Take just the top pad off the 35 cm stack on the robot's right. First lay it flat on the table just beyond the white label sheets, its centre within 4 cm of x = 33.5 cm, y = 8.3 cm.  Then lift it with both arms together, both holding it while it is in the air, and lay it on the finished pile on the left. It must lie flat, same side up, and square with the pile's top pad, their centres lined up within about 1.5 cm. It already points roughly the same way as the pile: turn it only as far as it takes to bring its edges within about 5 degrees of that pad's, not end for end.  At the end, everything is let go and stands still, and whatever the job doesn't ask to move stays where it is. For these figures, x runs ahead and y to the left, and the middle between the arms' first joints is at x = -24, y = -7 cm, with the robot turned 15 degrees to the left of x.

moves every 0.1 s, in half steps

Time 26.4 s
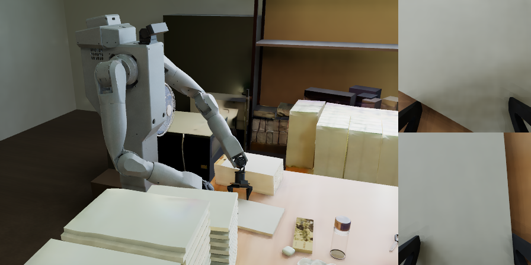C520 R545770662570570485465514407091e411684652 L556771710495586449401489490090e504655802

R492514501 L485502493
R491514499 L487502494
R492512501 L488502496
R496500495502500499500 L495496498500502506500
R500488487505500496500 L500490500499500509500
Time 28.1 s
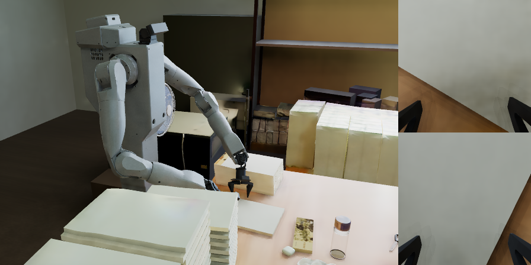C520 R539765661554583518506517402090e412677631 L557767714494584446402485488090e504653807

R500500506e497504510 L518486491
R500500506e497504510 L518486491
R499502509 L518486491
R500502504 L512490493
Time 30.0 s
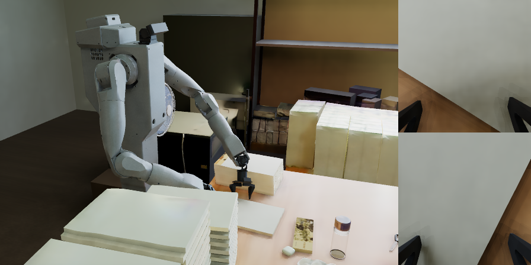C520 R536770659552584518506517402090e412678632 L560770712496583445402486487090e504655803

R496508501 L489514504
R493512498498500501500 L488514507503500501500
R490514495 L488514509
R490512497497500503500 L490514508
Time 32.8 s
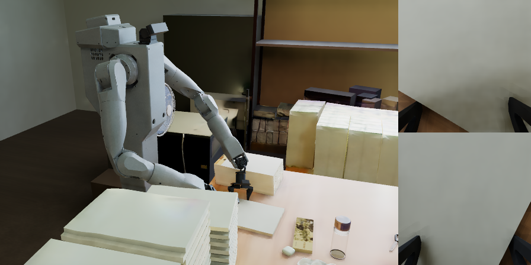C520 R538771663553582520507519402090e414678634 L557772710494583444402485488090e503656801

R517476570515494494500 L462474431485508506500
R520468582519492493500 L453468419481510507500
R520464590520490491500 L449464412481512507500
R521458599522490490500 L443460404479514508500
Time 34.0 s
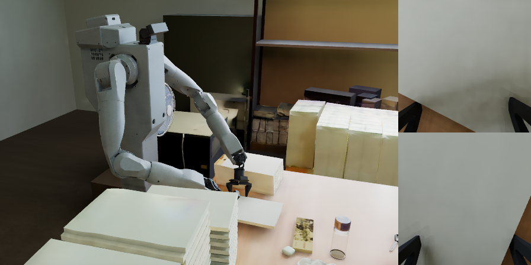C520 R539762662554582518507518402091e410678633 L554766710494583445402485488090e502655807

R525446597524490489500 L462434403475512507500
R523452598524490489500 L462438403475512507500
R523454598524488489500 L462440403475512507500
R523454598524488489500 L462440403475512507500
R523454598524488489500 L462442403475512507500
R523454598524488489500 L462442403475512507500
R523454598524490489500 L462442403475512507500
R523454598524490489500 L462442403475512507500
R521432597524490489500 L462416409475512507500
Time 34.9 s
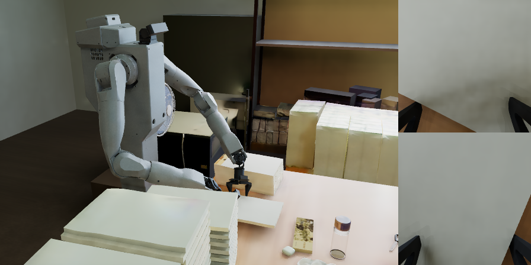C520 R539761662554582518506518402091e410678633 L554764710494583445402485488090e503654809

R519410598522490490500 L464390413477510506500
R518382606524488489500 L468360424477510506500
R520402606524488489500 L474382422475510507500
R517398609524488491500 L476372428475510507500
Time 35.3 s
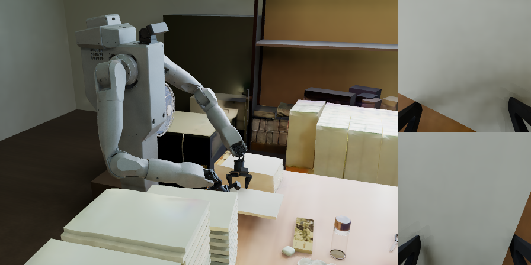C520 R540749664554582518506517402091e408678631 L554753712494584445402485487090e504649817

R509396618523490494500 L469372439477508506500
R512412613524490491500 L468390435477510506500e501484521
R512412619526488490500e511500502 L477392442477510506500e501486519
R508414625526488495500e517500505 L471398451479510506500
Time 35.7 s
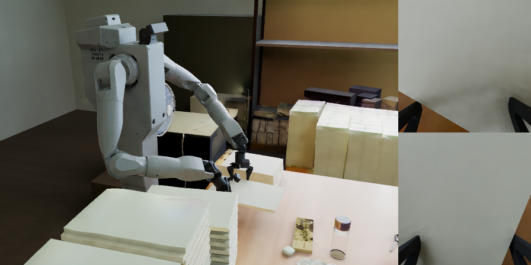C520 R539740668554583518505518402091e407678631 L556741716495584445402485485090e503644824

R511402628523486494500 L463396463477510508500
R520402631523488492500 L469400467477508508500
R520408635524490491500 L472406470479508508500
R518420636524490491500e533500515 L473414472479510508500
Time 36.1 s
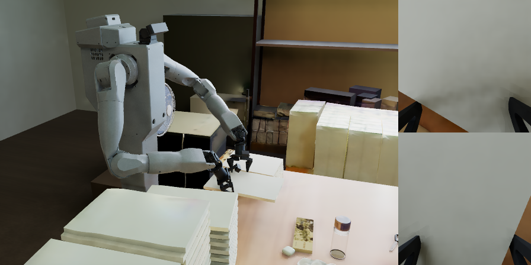C520 R540731677553583517505517402091e409678633 L556732724496584446403485483090e502639833

R512426638525488493500e536496506 L473420472479510508500
R514430631525486493500 L474424471479510508500
R520426625523490492500 L474424463477510506500
R518432630523490492500 L475430467477512506500
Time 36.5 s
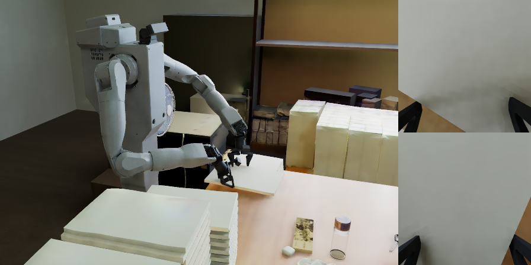C520 R542727686553583518506517402091e413678634 L558727733497584446403485482090e500634839

R514436638523488494500e544496516 L473438474477512508500
R512440636523488494500e549492505 L473442474477510508500
R517438628523488494500 L475442467477510506500
R521440620523492492500 L473442461475512507500
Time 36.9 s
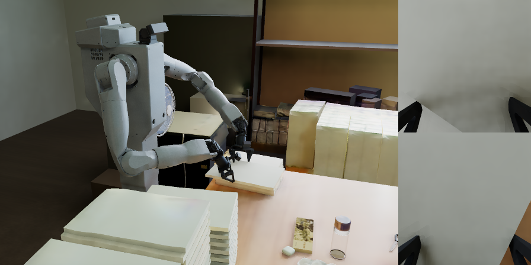C520 R543724696553583518506518402091e419678635 L561725742498584446403486480090e498630844

R517446628523492492500e543500529 L470450466477512508500e491498510
R513452634523490494500e547496523 L470456471477512508500e491500510
R513450627522488496500 L472458470477512508500
R519448621519490493500 L460464468478514510500
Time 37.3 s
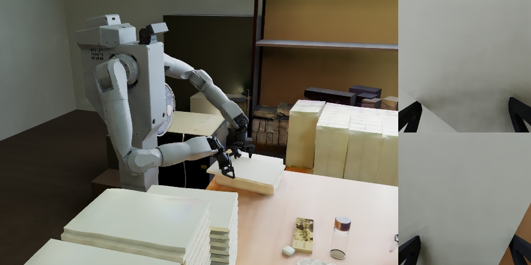C520 R544724706553583519506518402091e424678639 L564724751500584446403487479090e496627848

R518450625521490492500 L466464470478512510500
R516452626521490492500e543498535 L470464471477512508500
R515452627521490494500e545496535 L471464468477512508500
R515450622521490494500 L470466466479512508500
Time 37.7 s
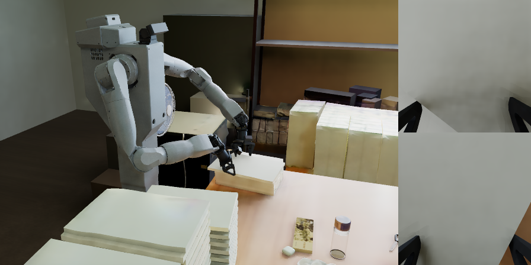C520 R546724715552583519506519402091e428678644 L565724761500585447403486478090e494624851

R517448622519490493500 L472466465479512508500
R516448626519490493500 L472468470477514508500
R515450629521490492500 L474468471477512508500
R513450629521490492500 L476470470479512508500
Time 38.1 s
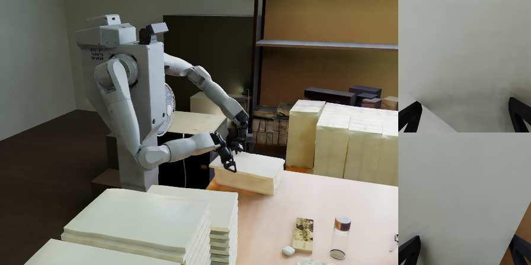C520 R548724724553583518506518402091e432678651 L567724770500585447403486478090e492622854

R512450626521490492500 L475472467479512508500
R514450625519490493500e537494548 L478472468479512508500
R513448627519490493500e538494550 L479472467479512508500
R514448625519490495500 L480472469479512508500e494508500
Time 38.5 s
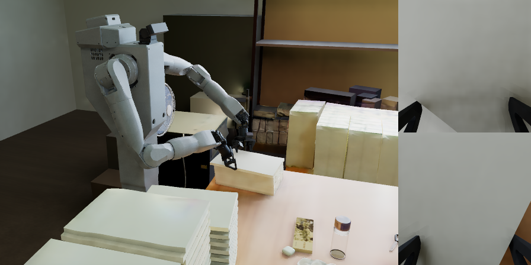C520 R549725734553583518506517402091e436678657 L569725779500585448404486477090e491621856

R514448625521490492500 L481474466479512506500e494510500
R512452626521490492500 L478480468479510506500
R508454627519490495500 L471486472482510509500
R512450626519490493500 L480480469481510507500
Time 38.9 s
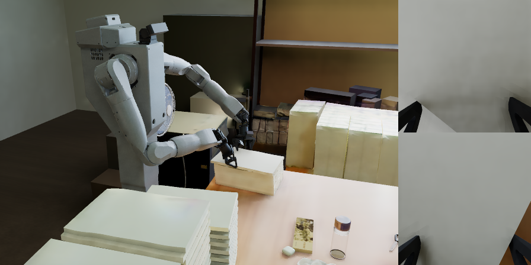C520 R551726743552583518506517402091e439678665 L570727788500586449404486476090e489620857

R514448625519492493500 L485478469479510506500
R514446625521492492500 L484480468479510506500
R514448625521490492500 L486482467479510506500
R512450626521490492500 L486486469481510505500
